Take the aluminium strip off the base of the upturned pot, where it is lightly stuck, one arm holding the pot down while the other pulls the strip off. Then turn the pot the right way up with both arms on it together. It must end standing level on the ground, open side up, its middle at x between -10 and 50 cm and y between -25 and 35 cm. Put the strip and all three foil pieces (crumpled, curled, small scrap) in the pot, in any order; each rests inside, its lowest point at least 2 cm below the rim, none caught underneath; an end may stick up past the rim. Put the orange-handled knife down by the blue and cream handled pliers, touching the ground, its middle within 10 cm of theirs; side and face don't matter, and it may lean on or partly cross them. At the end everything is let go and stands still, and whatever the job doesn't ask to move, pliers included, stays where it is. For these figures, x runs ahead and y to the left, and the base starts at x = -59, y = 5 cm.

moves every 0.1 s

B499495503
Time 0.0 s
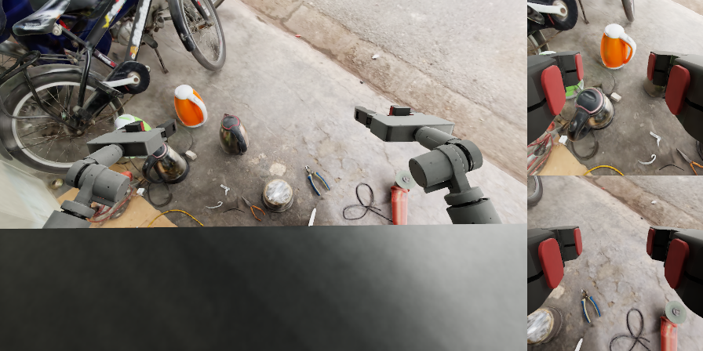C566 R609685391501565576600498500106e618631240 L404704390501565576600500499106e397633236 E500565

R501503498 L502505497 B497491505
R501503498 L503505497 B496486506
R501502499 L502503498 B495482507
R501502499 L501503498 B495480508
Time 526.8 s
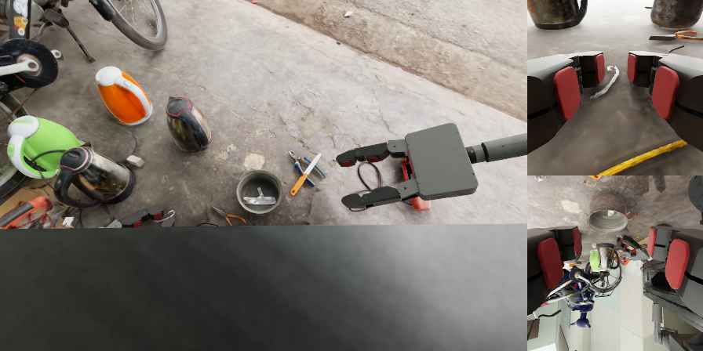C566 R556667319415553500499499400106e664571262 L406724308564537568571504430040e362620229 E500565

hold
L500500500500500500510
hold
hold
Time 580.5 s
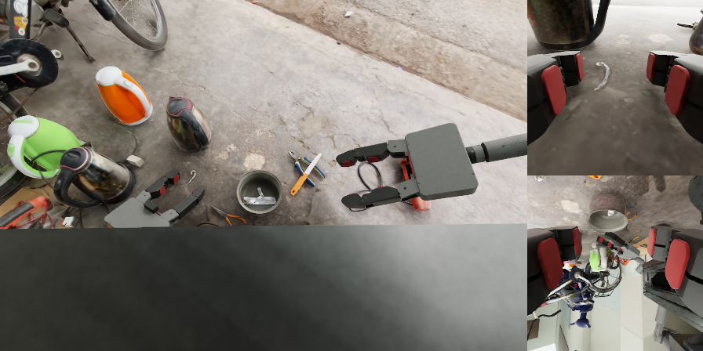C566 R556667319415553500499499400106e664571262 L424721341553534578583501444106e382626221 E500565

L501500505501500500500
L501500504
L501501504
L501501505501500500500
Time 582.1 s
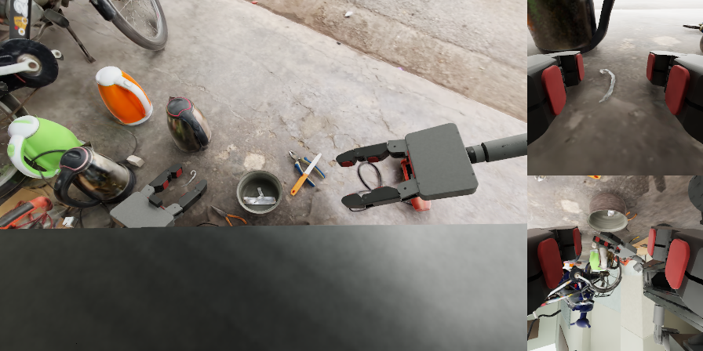C566 R556666319415553500499499400106e664571262 L425722347552531579583504444106e383627231 E500565

hold
hold
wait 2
L499501500
L497502500
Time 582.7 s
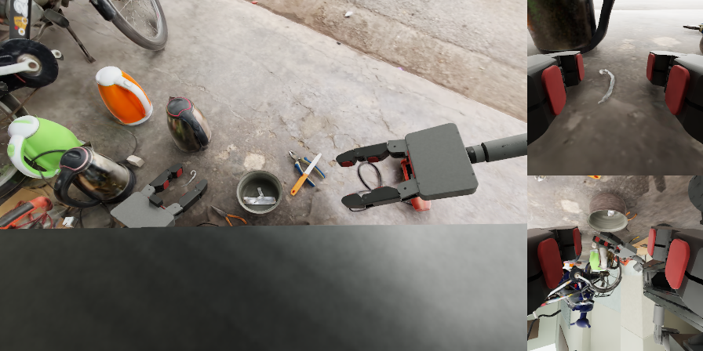C566 R556666319415553500499499400106e664571262 L426722347552531579583504444106e383627232 E500565

L497503500
L497503501
L498501501
L499500501
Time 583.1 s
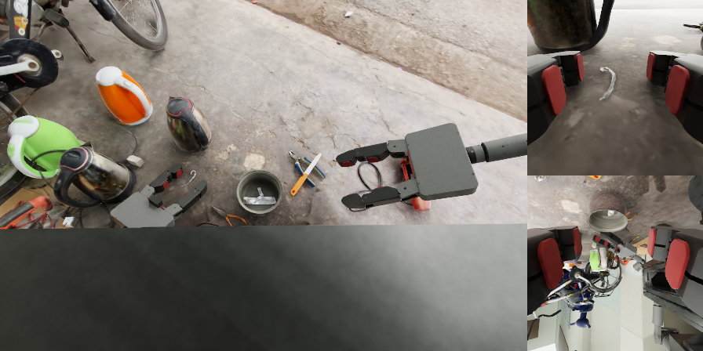C566 R556666319415553500499499400106e664571262 L425723347552531579583504444106e382626234 E500565

L499501500
L499502500
L500502501
hold
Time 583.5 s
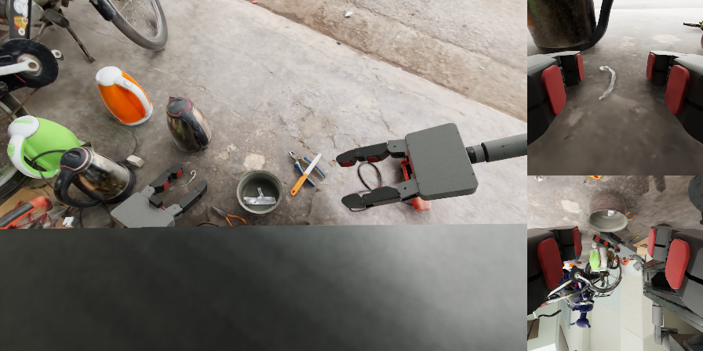C566 R556666319415553500499499400106e664571262 L425723347553531579582505444106e381626236 E500565

L500501501
L500502500e499498512
L500500500
L500500500
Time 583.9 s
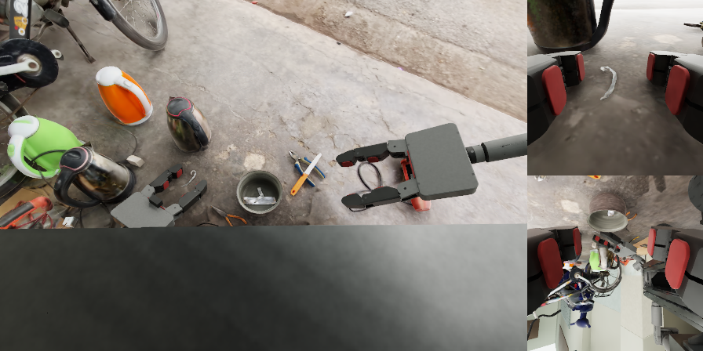C566 R556666319415553500499499400106e664571262 L425723348552531579583505444106e381626238 E500565

hold
hold
L499500499
L498500497
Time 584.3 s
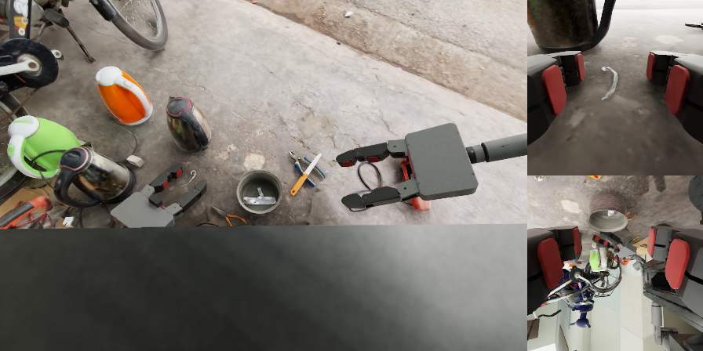C566 R556666319415553500499499400106e664571262 L424723348552531580583504444106e381626238 E500565

L499500498
L499501498
L498501497
L498501497
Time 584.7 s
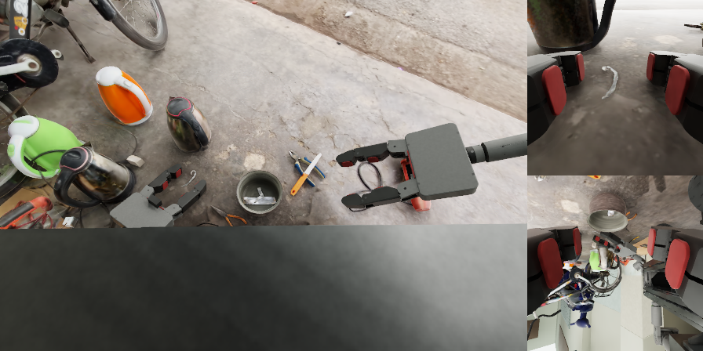C566 R556666319415553500499499400106e664571262 L424723347552531580583504444106e381626238 E500565

hold
hold
hold
hold
L500500501500500500460
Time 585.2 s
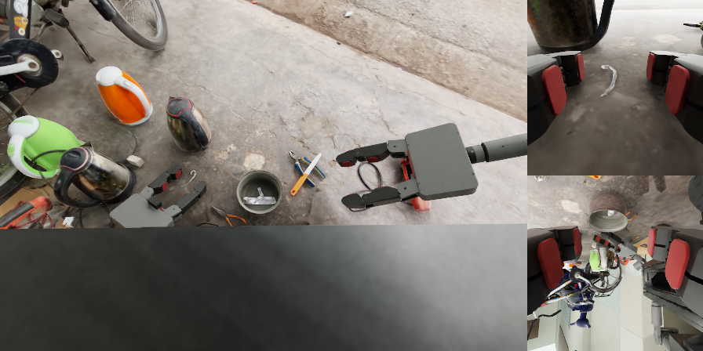C566 R556666319415553500499499400106e664571262 L424723346552531580583505444079e380626239 E500565

L501501502500500499460
L501502502500500499496e494497517
L501502503500500500484
L502500502501500500506
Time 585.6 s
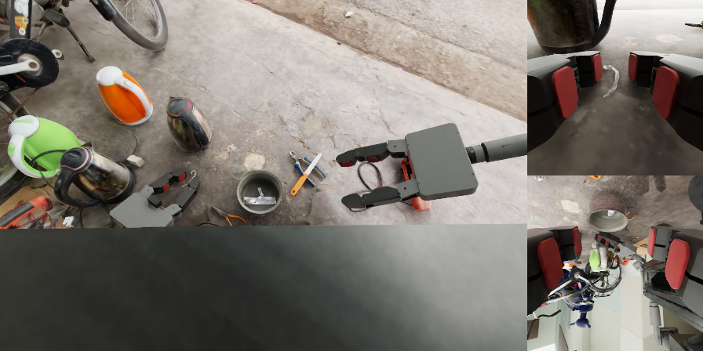C566 R556666319415553500499499400106e664571262 L423724348552530580583505444050e379625243 E500565

hold
hold
L500501500500500499515
hold
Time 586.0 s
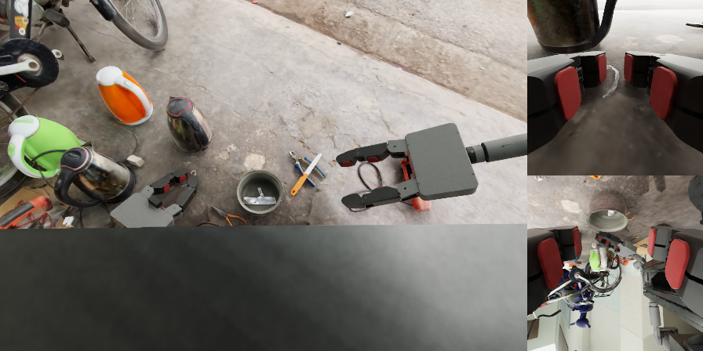C566 R556666319415553500499499400106e664571262 L424724347552530580583505445043e379625244 E500565

L500500500501500500509
hold
hold
hold
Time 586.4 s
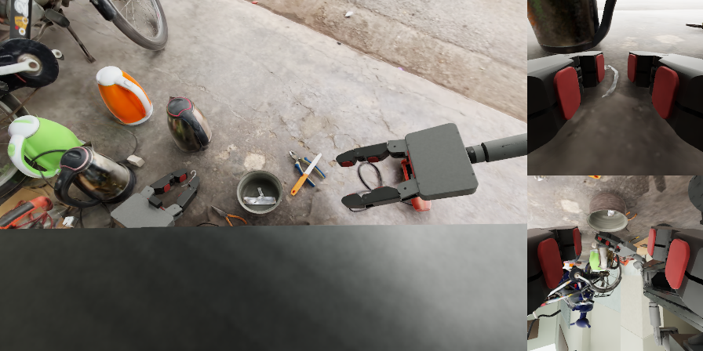C566 R556666319415553500499499400106e664571262 L424724347552530580583505445048e379625244 E500565

hold
hold
L500502500
hold
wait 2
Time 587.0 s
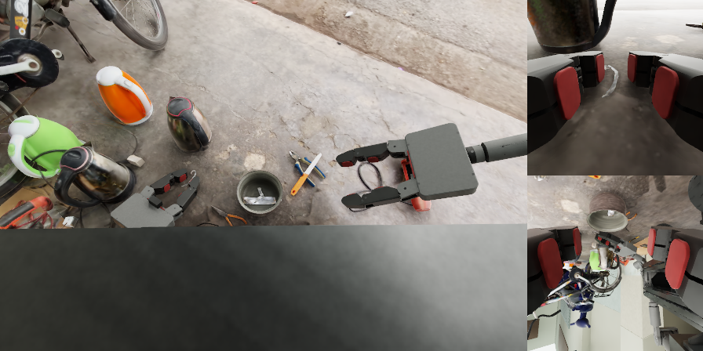C566 R556666319415553500499499400106e664571262 L424724347552530580583505445048e379625244 E500565

hold
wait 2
L500503500500500500462
L500504500500500500462
L500504501
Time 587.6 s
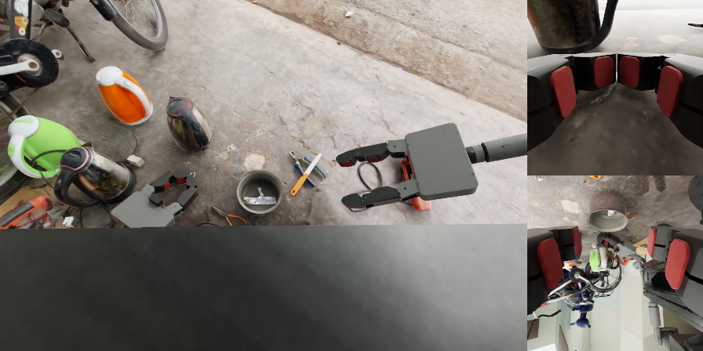C566 R556666319415553500499499400106e664571262 L424724349551530580583505445002e379624245 E500565

L501503500
L501502500501500500505
L500502500
L499502500
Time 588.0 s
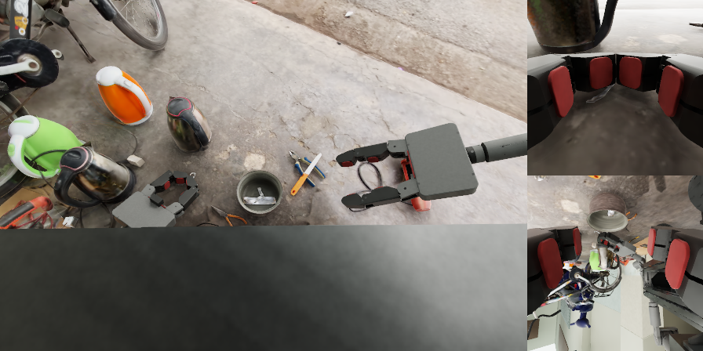C566 R556666319415553500499499400106e664571262 L424724349551531580584505445002e378625245 E500565

L500502500501500499505
L500502500501500499505
hold
hold
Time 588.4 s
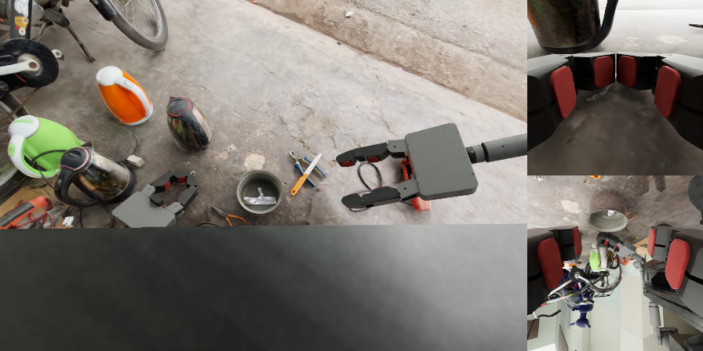C566 R556666319415553500499499400106e664571262 L424724349551530581584505446002e378625245 E500565

L499502500
L499502500
L500502499
L499502500
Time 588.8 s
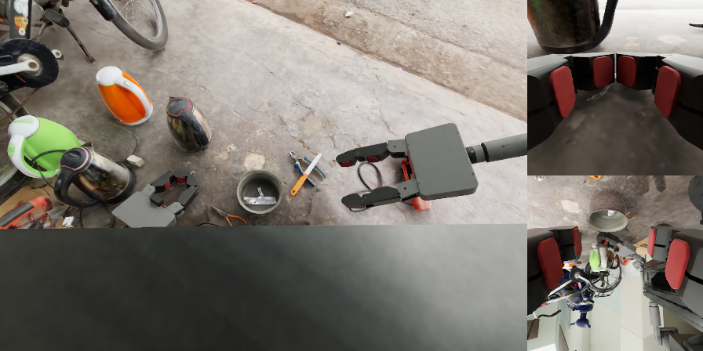C566 R556666319415553500499499400106e664571262 L424724349551530581584505446002e378625245 E500565

hold
hold
L500502499
L500501500500500500500
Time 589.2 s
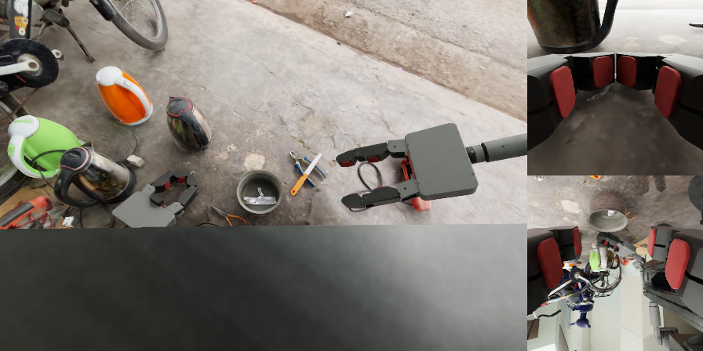C566 R556666319415553500499499400106e664571262 L424724349551530581584505446002e379625244 E500565

L499500500
L498500501500496500500e514506478
L497500502500492500500e530509454
L497504497499490500500
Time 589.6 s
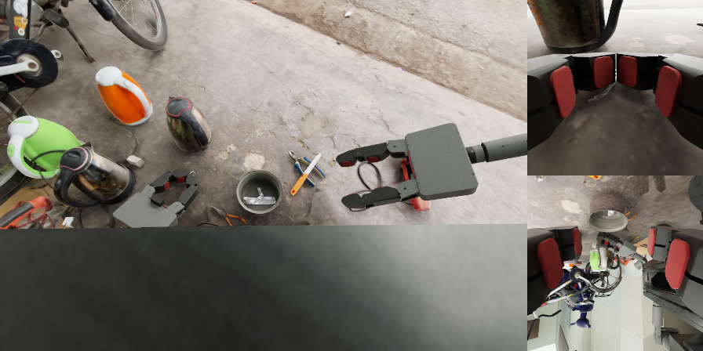C566 R556666319415553500499499400106e664571262 L423724350545530584587506451002e385627235 E500565

L497503499499490500500
L497501501499491500500
L498501501500491500500
L499499500500494500500
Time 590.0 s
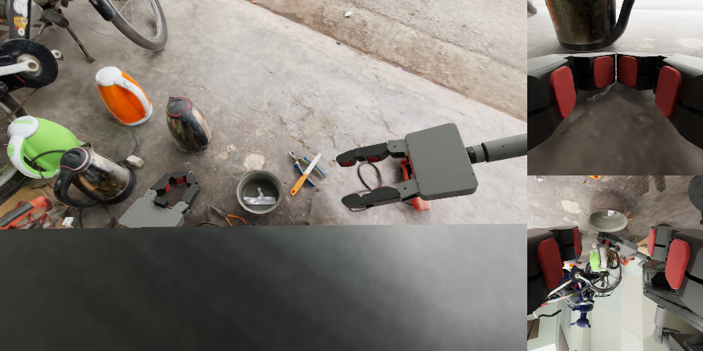C566 R556666319415553500499499400106e664571262 L422724350534531589593505463002e395627227 E500565

L501496501
L502495499
L502493500
L502493500e508499492
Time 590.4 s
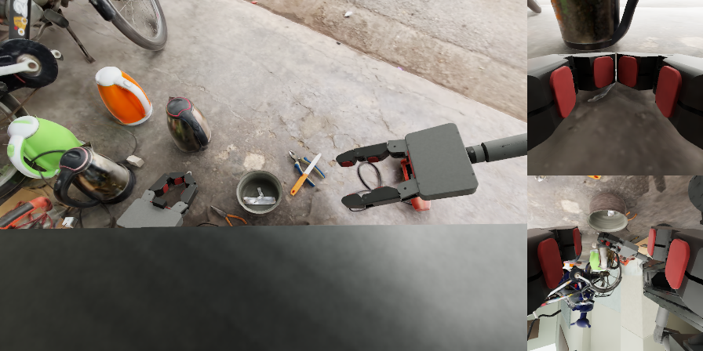C566 R556666319415553500499499400106e664571262 L421723350533532589593506464002e397627222 E500565

L503492500e508499492
L503492500
L502493500
L502495501
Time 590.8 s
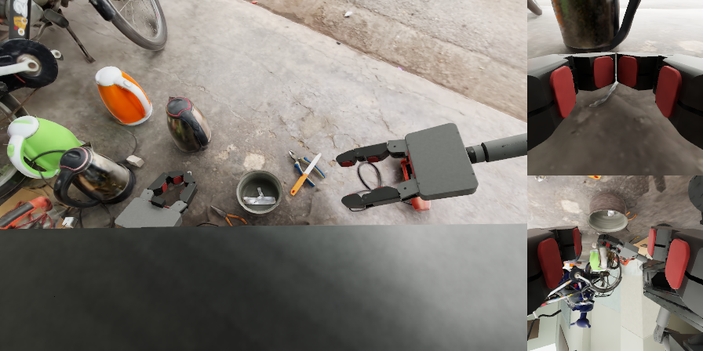C566 R556666319415553500499499400106e664571262 L420721349532532589593506464002e400626219 E500565

L503497501
L502499501
L502498501
L502498501
L503498501
L502499501
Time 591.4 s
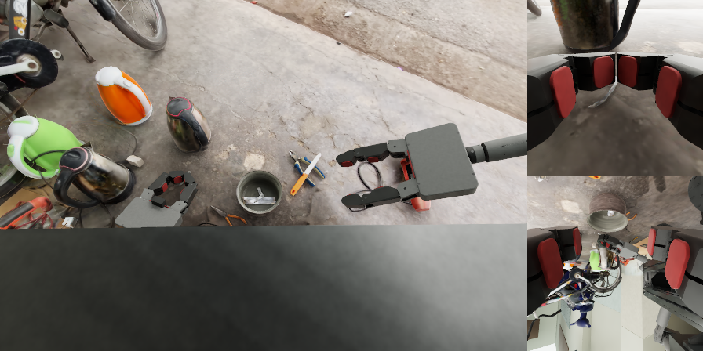C566 R556666319415553500499499400106e664571262 L421720350533532589593506464002e400626219 E500565

hold
hold
hold
L500499500500500499540
L500497500500500500540
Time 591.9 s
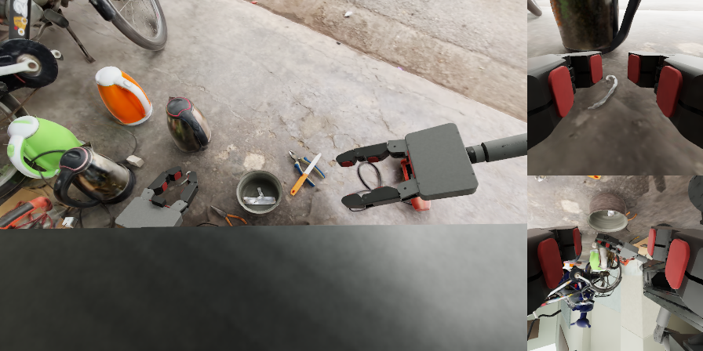C566 R556666319415553500499499400106e664571262 L421720350533532589593506464041e399626219 E500565

L499498499500503500540
L497501497500507500540
L496501498500508500540
L497500500500505500526
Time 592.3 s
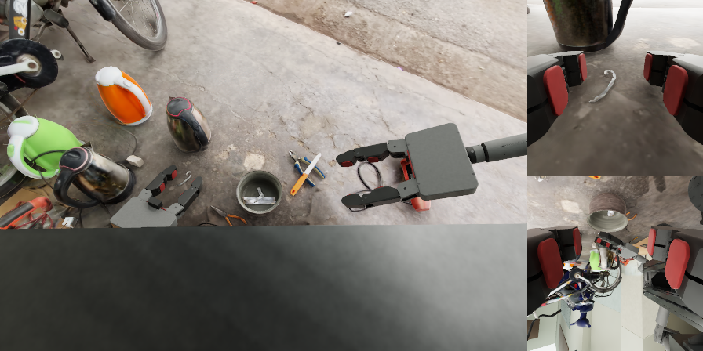C566 R556666319415553500499499400106e664571262 L420721348540533586590505456103e392627220 E500565

L498500499500505500510
L499501498500507500500
L497502498500508500500
L497500500500505500500
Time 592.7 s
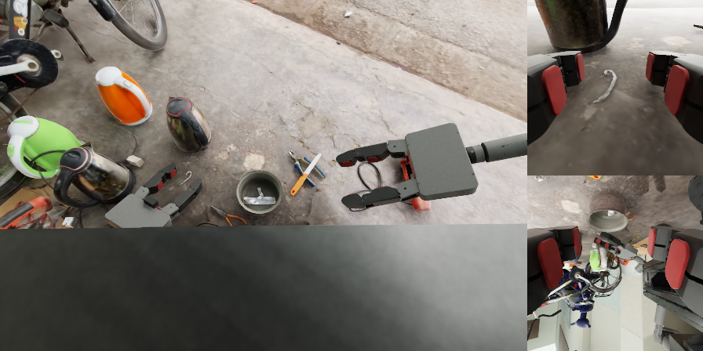C566 R556666319415553500499499400106e664571262 L419721347547533582586505449106e384627226 E500565

L498500501500505500500
L499502499500507499500
L497502500500508500500
L497500501500505500500e484496520
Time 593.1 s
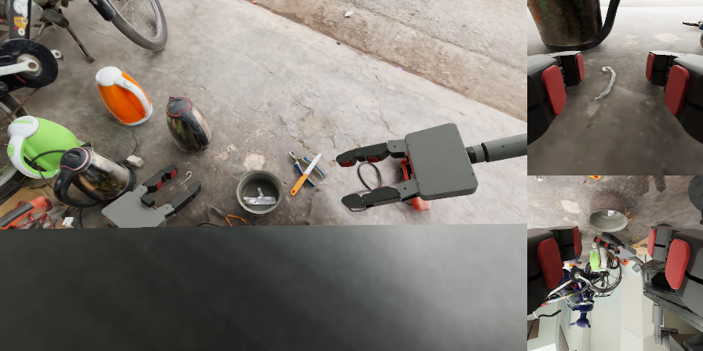C566 R556666319415553500499499400106e664571262 L419722347555533577581504441106e377625234 E500565

hold
hold
hold
hold
L500501499
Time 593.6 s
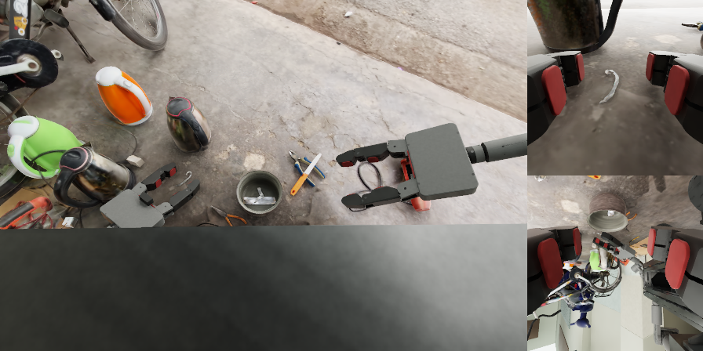C566 R556666319415553500499499400106e664571262 L419721347556532577580504440106e376625237 E500565

L500502498
L499503498
L499502499
hold
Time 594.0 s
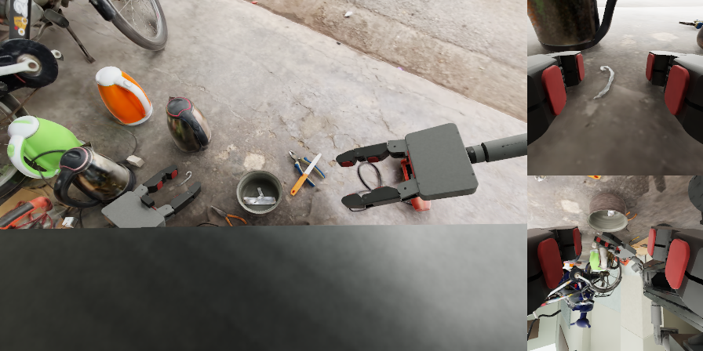C566 R556666319415553500499499400106e664571262 L420723346556532576580503440106e375625239 E500565

L500501500
hold
L500501501
L500502501
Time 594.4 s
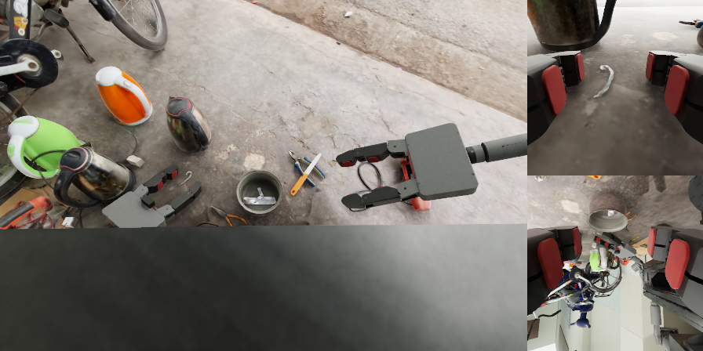C566 R556666319415553500499499400106e664571262 L420723346556532576579504439106e374624241 E500565

hold
L499501500
L499501500
L499502501
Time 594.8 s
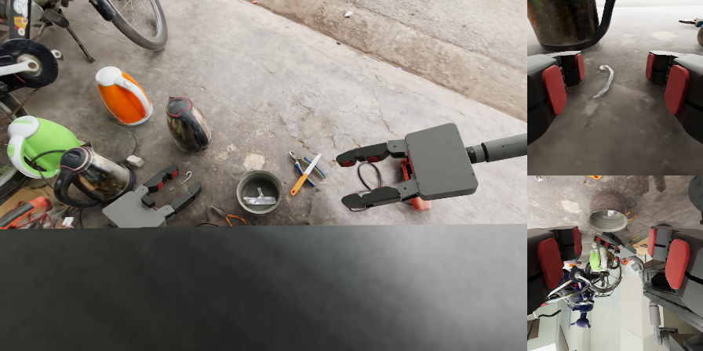C566 R556666319415553500499499400106e664571262 L420723346556532576579505439106e373624244 E500565

L500502500
L500500500
L500500500
hold
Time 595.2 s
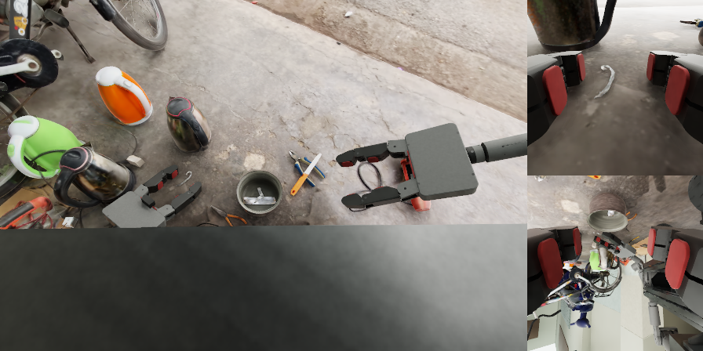C566 R556666319415553500499499400106e664571262 L420723346556532576580505440106e373623245 E500565

hold
L499501499
L498501498
L498501498
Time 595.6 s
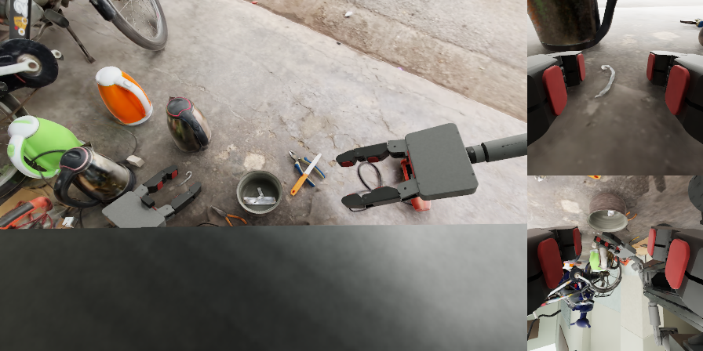C566 R556666319415553500499499400106e664571262 L420723346556532576580505440106e373623245 E500565

L498501497
L498501497
L498500498
hold
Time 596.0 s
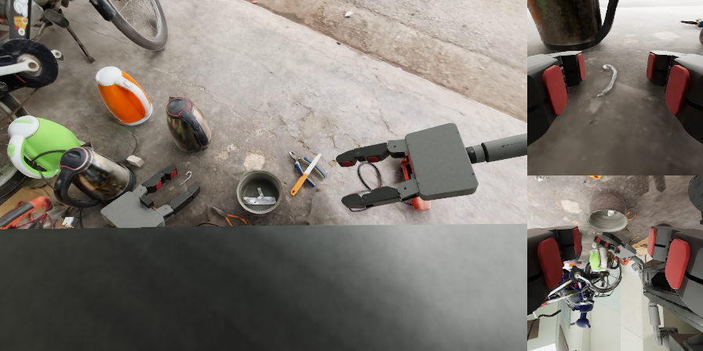C566 R556666319415553500499499400106e664571262 L419723346556532577580505440106e372623245 E500565

hold
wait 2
L501501501501500500460
L501501502501500500460
L501502502501500500496
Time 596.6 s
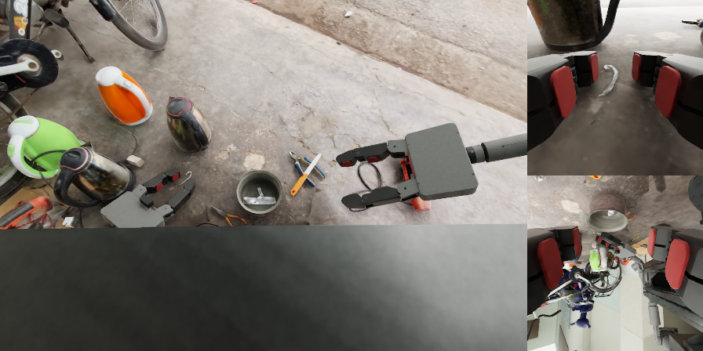C566 R556666319415553500499499400106e664571262 L418723346555532577580505440061e372623246 E500565

L500502502501501500491
L500502501501501499494
L500502500501500499505
L500501500501500499506
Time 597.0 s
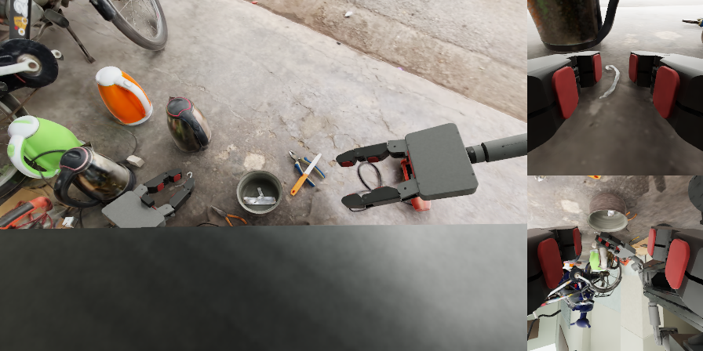C566 R556666319415553500499499400106e664571262 L419723347555532577580505440044e372623246 E500565

hold
L500501500501501499514
hold
hold
